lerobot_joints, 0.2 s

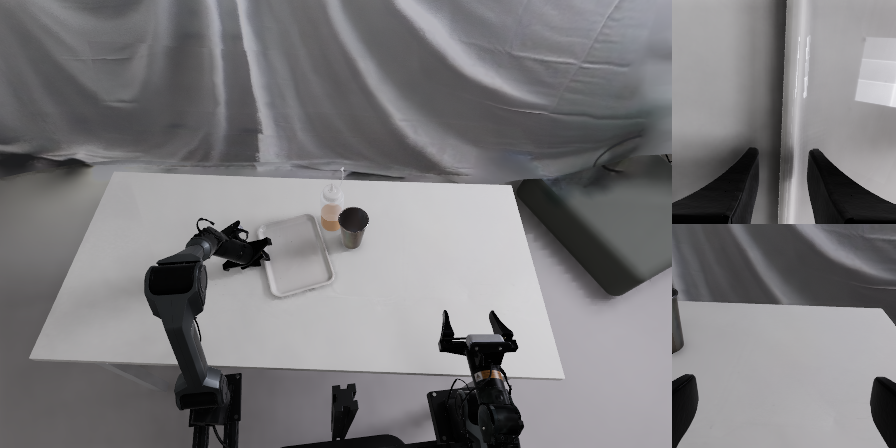R joints -8 0 -2 3 19 -4, 179 -284 198, 98 5 -21, 5 -100 1, 99. L joints 7 116 -62 -49 41 24, 390 248 21, 25 -44 -86, 30 -81 50, 28. Camera -126 15 1033, 54 2 -84, 5 -100 1
{"right_j1.pos": -7.8, "right_j2.pos": -0.2, "right_j3.pos": -1.7, "right_j4.pos": 2.9, "right_j5.pos": 19.1, "right_j6.pos": -3.8, "right_grip.pos": 100, "left_j1.pos": 6.7, "left_j2.pos": 116.2, "left_j3.pos": -61.6, "left_j4.pos": -49.1, "left_j5.pos": 41.3, "left_j6.pos": 24.2, "left_grip.pos": 28}

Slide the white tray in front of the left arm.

{"right_j1.pos": -7.8, "right_j2.pos": -0.2, "right_j3.pos": -1.7, "right_j4.pos": 2.9, "right_j5.pos": 19.1, "right_j6.pos": -3.8, "right_grip.pos": 100, "left_j1.pos": 5.6, "left_j2.pos": 117.2, "left_j3.pos": -61.1, "left_j4.pos": -49.8, "left_j5.pos": 39.9, "left_j6.pos": 24.9, "left_grip.pos": 28}
